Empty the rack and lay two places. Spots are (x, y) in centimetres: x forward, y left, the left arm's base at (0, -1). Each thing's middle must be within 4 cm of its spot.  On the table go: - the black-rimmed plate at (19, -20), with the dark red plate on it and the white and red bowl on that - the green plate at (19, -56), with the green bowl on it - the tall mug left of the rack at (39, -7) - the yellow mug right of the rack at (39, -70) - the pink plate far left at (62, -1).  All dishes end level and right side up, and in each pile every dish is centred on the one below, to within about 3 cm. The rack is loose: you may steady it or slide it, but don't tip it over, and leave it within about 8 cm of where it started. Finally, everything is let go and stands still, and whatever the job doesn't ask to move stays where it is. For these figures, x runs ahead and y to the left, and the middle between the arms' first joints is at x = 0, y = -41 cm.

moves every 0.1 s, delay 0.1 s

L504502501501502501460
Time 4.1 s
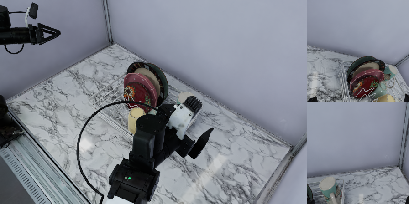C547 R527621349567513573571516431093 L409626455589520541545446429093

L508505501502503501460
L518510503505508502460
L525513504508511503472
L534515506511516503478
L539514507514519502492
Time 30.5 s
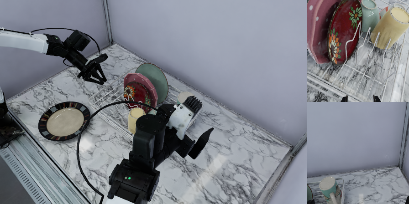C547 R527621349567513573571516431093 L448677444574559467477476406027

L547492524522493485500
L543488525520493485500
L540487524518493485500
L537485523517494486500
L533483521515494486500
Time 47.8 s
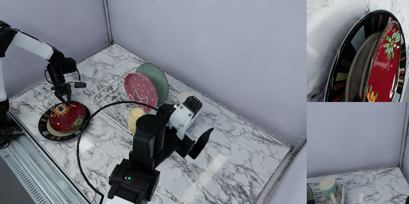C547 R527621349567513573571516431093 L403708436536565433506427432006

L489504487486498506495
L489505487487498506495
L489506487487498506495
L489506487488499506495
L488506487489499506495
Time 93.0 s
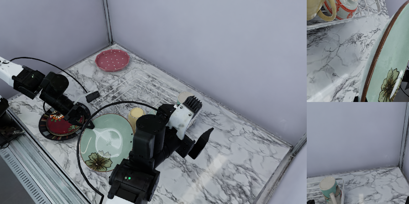C547 R527621349567513573571516431093 L447674378574560469529431434003

L504540472483489509497
L505538477484489508497
L508538481484487507497
L511537484483486506497
L512532486485487505497
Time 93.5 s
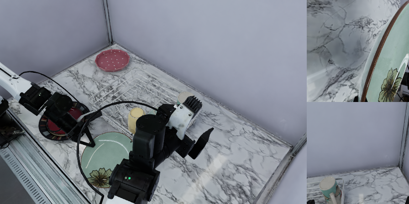C547 R527621349567513573571516431093 L446690369569563465544425450003

L512533488486488505497
L511531490488489504497
L511526492490491502497
L508524494492493501497
L506520495494495500497
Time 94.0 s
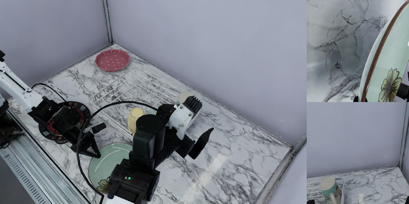C547 R527621349567513573571516431093 L450703366568564465555423467003

L506517496496496499497
L505515496497497499497
L504513497498498499497
L502513498
L501513498
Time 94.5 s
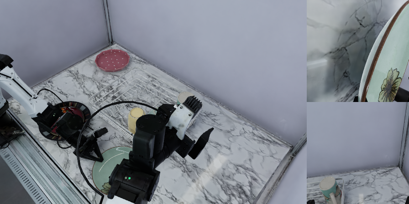C547 R527621349567513573571516431093 L451708365569563464557422473003

L501513499
L501512499
L501511499
L501509499
L500507499
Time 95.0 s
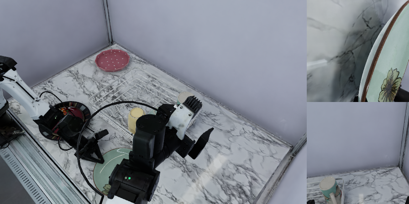C547 R527621349567513573571516431093 L451711365569563464556422473003

L500506500
L499506500
L499506500
L499506499
L500506500
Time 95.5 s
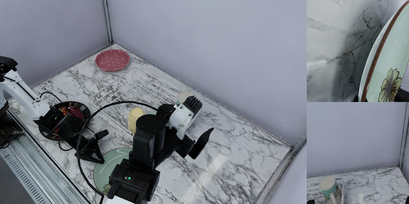C547 R527621349567513573571516431093 L451712365570562464556422473003

L500504500
hold
hold
hold
hold
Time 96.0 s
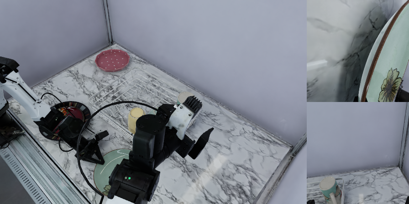C547 R527621349567513573571516431093 L451713365569563464557422473003

hold
hold
R500500500500500500474 L500500500500500500516
R500500500500500500474 L500499500500500500516
R500500500500500500484 L499500500500500501514
L495506501501500503500
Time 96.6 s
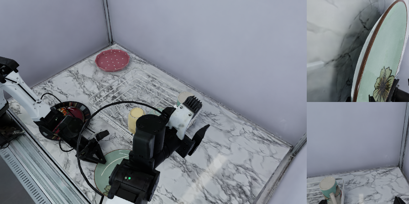C547 R527621349567513573571516431068 L453711364572560464554420474018

L494507502502500504500
L494507502502500504500
R500503503498499501500 L492505503502500504500
R499505507496499501500 L491503504502500504500
R498512515491497503500 L487497507501500503500
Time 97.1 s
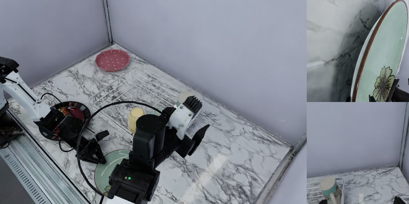C547 R527621349567514573571516431068 L452711364571560464554420474019

R497517521487495505500 L482492509501500503500
R495522528482493507500 L476481511501501503500
R492529532478491508500 L474474511501501502500
R491524523483492506500 L479480508501501503500
R489524519484491506500 L478480508501503503500
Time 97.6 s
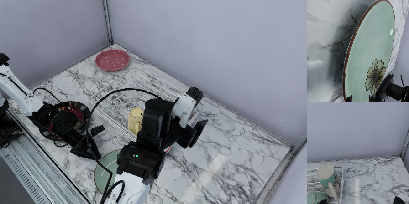C547 R529628357564529571572510431068 L449705366572559463553419475019

R489522516484491506500 L475483509502504505500
R489518518485492506500 L473487510503504506500
R489523520483491506500 L472480511502506504500
R487527518482491506500 L472477513502508503500
R488526517482491506500 L470480516503508504500
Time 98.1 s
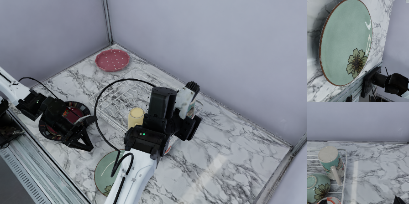C547 R527638366554549568577503436068 L443688367575553460547415476019

R487526516483491507500 L472480522503508504500
R486527515483491507500 L474481524503509504500
R486527513483491507500 L474484526502509505500
R485527513482491507500 L476485528502510506500
R485527512482491507500 L477483527501511505500
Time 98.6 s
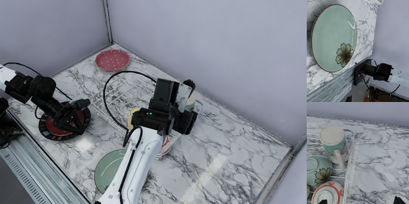C547 R524648374544566561582498443068 L437673375575549455542413475019

R484528511482491508500 L479480526501511504500
R484529508482490508500 L482474526500511502500
R483530507482490508500 L483471526499511501500
R483529506482490508500 L484471527498511501500
R482529505482490508500 L484473528497511501500
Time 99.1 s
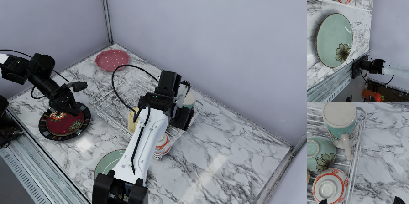C547 R521658380533580550587495450068 L433662388573547451539412473019

R481529504481491509500 L483474527497512501500
R481529502481491509500 L483474526497512500500
R480529501481491509500 L482472526496512499500
R480530499481490509500 L482472525495511498500
R480530497481490509500 L482474525495511499500
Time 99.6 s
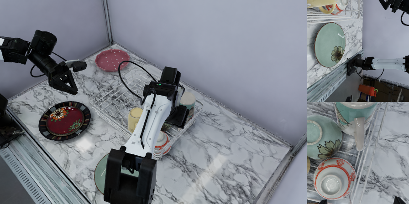C547 R518669384522591535591494459068 L432650402573543447533410473019

R480530496480491509500 L482475524494511499500
R479529495480491509500 L483476523493510499500
R479527493481491509500 L484480520492510499500
R482520490485493508500 L485488512493509501500
R483516488486493507500 L486490508493509500500
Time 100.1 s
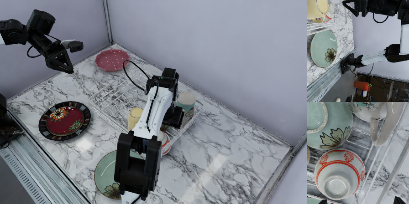C547 R513681387511598519594495468068 L428637415574536443525407474019

R485512489488494507500 L487491506493508500500
R486511492489494506500 L489491508493506500500
R486512492489495506500 L490491508493505500500
R486511490489495505500 L491493505493505501500
R487508490491496505500 L492495503493505501500
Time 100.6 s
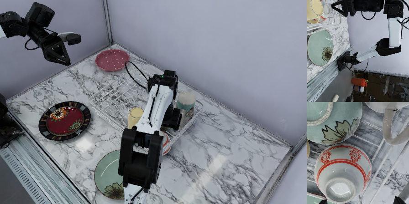C547 R511685387506599510596497472068 L426632419573532440521405475019

R488506490492496504500 L493496503493505501500
R488505490492496504500 L494496503493504501500
R488506491492496504500 L494495504493504501500
R488507492492496504500 L494495504494504501500
R489505491493497504500 L494496503494504501500
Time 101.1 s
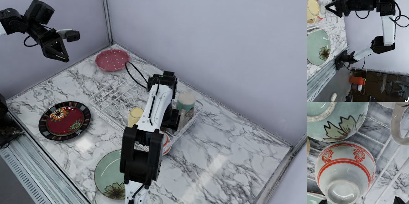C547 R510688387504600506597498474068 L425630421573529438518405477019

R490503491494497504500 L495499501494504502500
R491501490494498503500 L495502499494504502500
R491500491495497503500 L496502499494503503500
R492500491495498503500 L496501499494503502500
R492501491495498503500 L496501499494503503500
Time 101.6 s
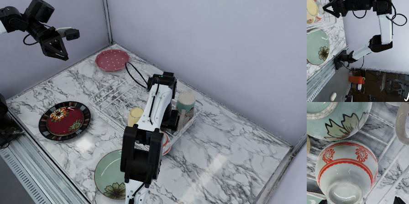C547 R509689387503600504597498475068 L424629422573528438518404477019

R493501492496498503500 L497502500495502502500
R495501494497498502500 L498501499497502502500
R497500497 L498501499
L498500499
hold
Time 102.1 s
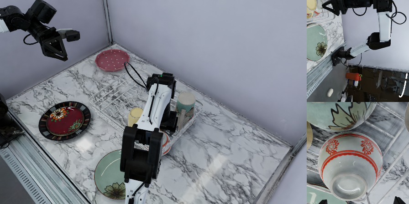C547 R507689385500600500597500477068 L423629422571527435519404481019

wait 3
R500500501
R499501501
R497501502
R495502502
R493503502
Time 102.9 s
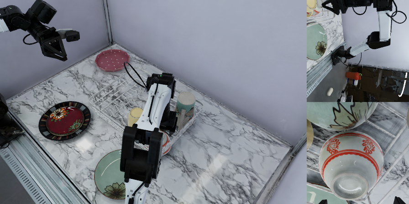C547 R507689385500600500597500478068 L423629422570527434519404481019

R493504502
R494506502
R495509501
R497513500
R498514500500503500500
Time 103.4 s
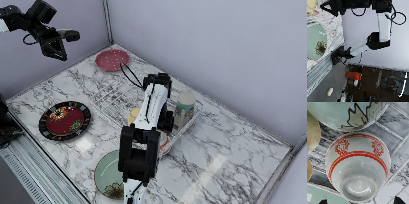C547 R504690386500600500598500480068 L423629422570527434519404481019

R500512501501503499500
R500510502502503499500
R500508501502503499500
R501508501502503499500
R501507502502503499500
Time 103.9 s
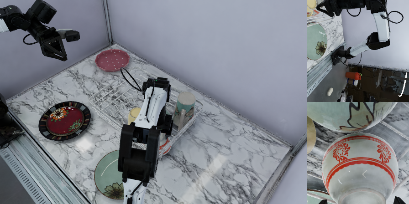C547 R504695385500600498598500480068 L423629422570527434519404481019

R501504501502503499500
R501501501502503499500
R501500500502503499500
R501499500501503499500
R501499499501503499500
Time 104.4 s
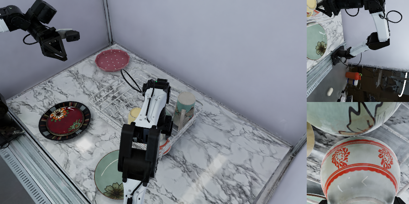C547 R504697386500600499598500480068 L423629422570527434519404481019

R501499499501503499500
R501499499501503499500
R501497499
R501495501
R501494501
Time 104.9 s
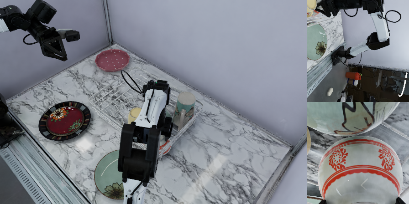C547 R504698385500600498597500477068 L423629422570527434519404481019

R500494501
R500495500
R500497500
hold
hold
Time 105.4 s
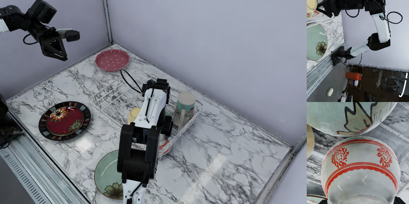C547 R504696386500600500597500477068 L423629422571527435519404481019

hold
hold
R501501499500500500460 L500500500499500500523
R500501499500500500460 L500500499499500500523
R500501499500500500460 L500500499499500500515
R500501500499500500460
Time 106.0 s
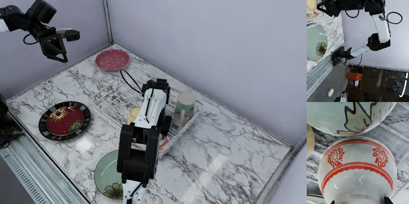C547 R504696386500600500597500477046 L423629422571527435518404480041

R500502500499500500460
R500501500499500500460 L499501499
R500498500500500500490 L499501499
R500495499 L499502498
R500486498502500500490 L499502499
R500477498503500500490 L499501499
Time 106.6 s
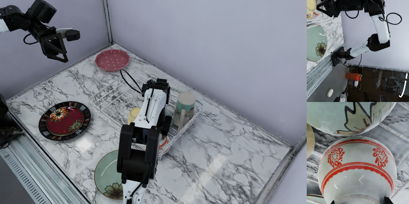C547 R504696386500600501597500477046 L424629422571527435519404481041

R500465497505500499490 L499501499
R500453496507500499490 L499502499
R501443497511500500490 L499502499
R501439496513501501490 L499502499
R500441491514503504490
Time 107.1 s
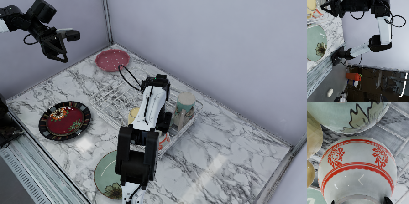C547 R503688386501600505597501477046 L424629422571527435519404481041

R499446491516504507490
R497453493519506512490
R496460494520508516490
R491465499522509519490
R485466506523509521490
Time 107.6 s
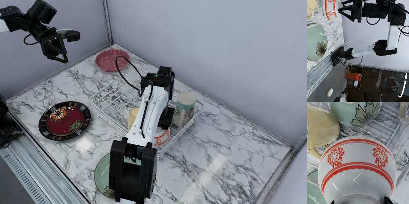C547 R502672380494597522595512472046 L424629422571527435519404481041

R479467511525509522490
R477466516526509523490
R474467518526509524490
R473466521526508524490
R470466523527508525490
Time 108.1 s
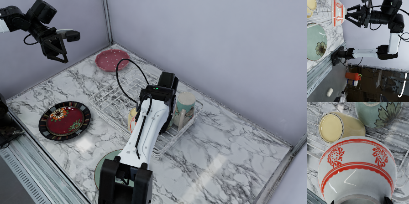C547 R495665378477588542586539466046 L424629422571527435519404481041

R468465525527507526490
R464464526526506527490
R462462528527504527490
R457462529527502528490 L500499499
R456461528526502528490
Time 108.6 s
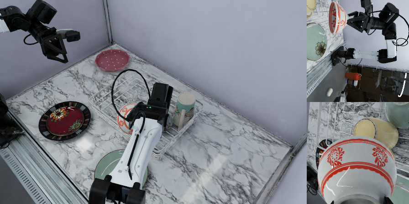C547 R484662381463570561567566466046 L424629422571527434519404481041

R457459528526501529490 L505500496500501500500
R458456528526501529490 L510500494501503500500
R459454526526500529490 L520500488501505500500
R460453525526499529490 L529501484501507500500
R464450522526499528490 L536501482501508499500
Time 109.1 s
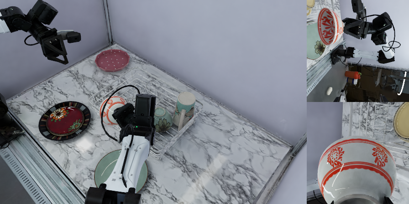C547 R469662386450546573541587473046 L425630420568527432519404482041

R470449518525498525490 L537500484502507498500
R476451515523498522490 L533498488503505497500
R484457512520498516490 L525496493503502497500
R487464510517497513490 L522496495504501497500
R489471508514497511490 L520497496504500498500
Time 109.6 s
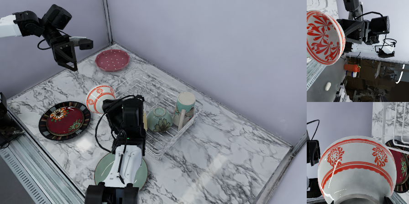C547 R460655390443521579516598486046 L434631413561526425518403481041

R490475507513497510490 L521498495504501498500
R490477506512497508490 L521500496503500498500
R491478505512497507490 L520500497503500499500
R492478504512498505490 L517499498503499498500
R493480504512498505490 L517499498503499498500
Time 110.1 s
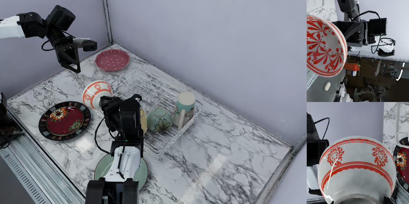C547 R457652392441512580506599489046 L437631410558525423517403481041

R494481504511498505490 L517500497504499498500
R495481505511499505490 L517500497504500499500
R496482504511499504490 L516501499503499499500
R497482503510499502490 L514500501503499499500
R498483503510499501490 L511501502503498499500
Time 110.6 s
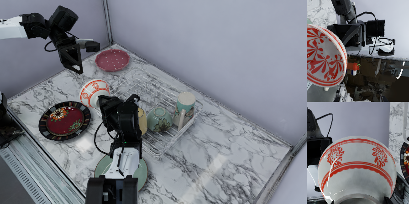C547 R456652392440508580501600491046 L439631408557525422516403480041

R499483503510499501490 L511501502503498499500
R499484503510499500490 L511501502503498499500
R499484503510499500490 L511500502503498499500
R500486503509500500490 L510500502503498499500
R500487502508500500490 L507499501
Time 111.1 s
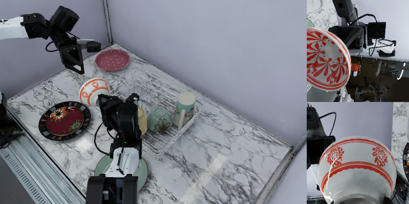C547 R455651392440505580500600494046 L440631408558526422516403480041

R500488501506500500490 L503499501
R500490500504500500490
R500494500
R500496500
R500497500
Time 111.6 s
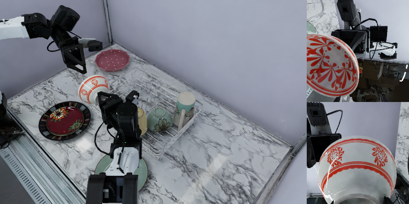C547 R455648393440500580500600500046 L442631409559527424516404478041

R500498500
hold
R499498500
R500498500
R500498500
R499498500
R500498500
hold
R500498500
L502501499
L504502497501500501500
L510505491
L515508486
L514509488
L515510491
L514511494501497502500
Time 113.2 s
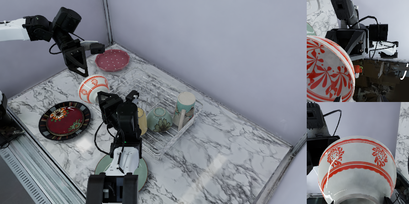C547 R455648393440501580500600499046 L445631404558527423514404477041

L514513493501497502500
L512514493500498502500
L511514494500498502500
L510515496500498503500
L509517496500498504500
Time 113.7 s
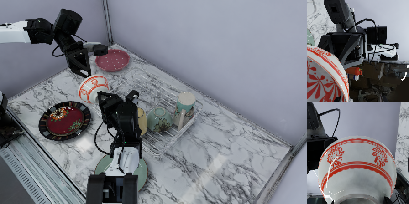C547 R455648393440501580500600499046 L448631401559527423513404476041

L509518495500498504500
L508516496500498503500
L506515498500498503500
L505515500500498503500
L504516502500498503500
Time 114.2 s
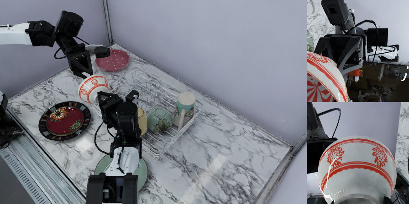C547 R455648393440500580500600499046 L450631399559527424513404477041

L503516502500498504500
L503516502500498504500
L502516501500499504500
L502514501500499503500
L501509501
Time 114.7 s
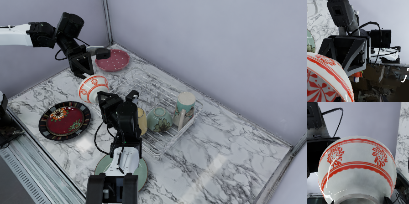C547 R455648393440500580500600500046 L450633399559527424515404477041

L501503500
hold
L500498500
hold
hold
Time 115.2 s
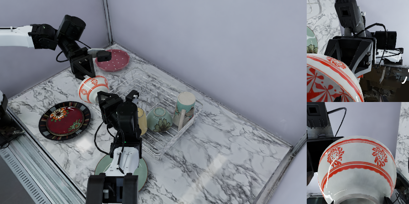C547 R455648393440500580500600500046 L451636399559529425517404477041

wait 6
L499499500500500500460
L499499500500500500460
L499499500500500500476
L499498500501500499495
L499498500501500499495
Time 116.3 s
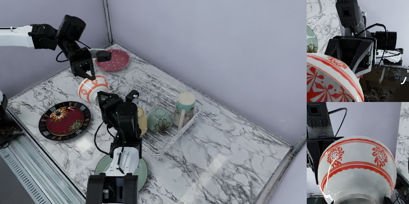C547 R455647393440500580500600500046 L451636399559529425518404477005

L499499500501500499495
L499499500
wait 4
R500500500500500500540
R500500500500500500540
R500500500500500500540
R500505500499500500512 L499497499
R500510500498500500508 L499497499
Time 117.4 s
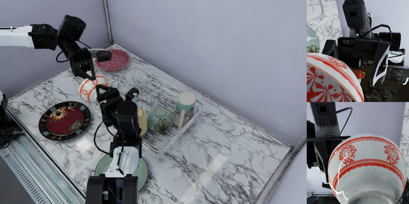C547 R455645393440498580500600502087 L451636400560530425517405476005

R500511501 L499497498
R500511501 L499497499
R500511501497500500500 L499497499
R500511501497500500500 L499497499
R501511500497500500500 L499497499
R501511499497500499500 L499497499
R506511493497500499500 L499497499
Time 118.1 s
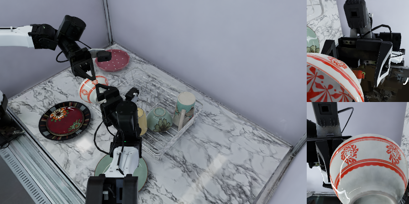C547 R455645393440498580500600503093 L451636400560530425517405476005

R510508488 L499497498
R519507485498500497500 L497500498501501500495
R526502483500501494500 L495503497503501500495
R535500490500503488500 L488510495508500502495
R537505496500503483500 L482518493512500504495
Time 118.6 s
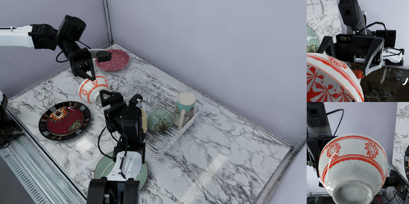C547 R460649390441502580501600499093 L451637399559530425518405476005

R539511505497504477500 L474527493519499506495
R541511513496504473500 L469535494524499508495
R543508516496504471500 L467541498527499511495
R544514516494504470500 L466545501529500513495
R546521514491504470500 L467546505529501514495
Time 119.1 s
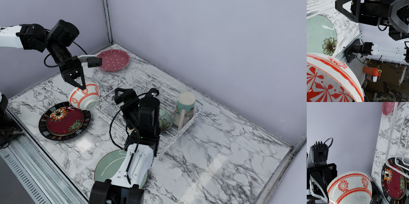C547 R474650393449517584526596497093 L441643395556548432524412458005

R548522512489505470500 L466548507530502515495
R549518511489505469500 L466546510530503516495
R550516509488505469500 L465544511530504517495
R550516507487504469500 L466542513530505517495
R551518505486503470500 L466540515529505517495
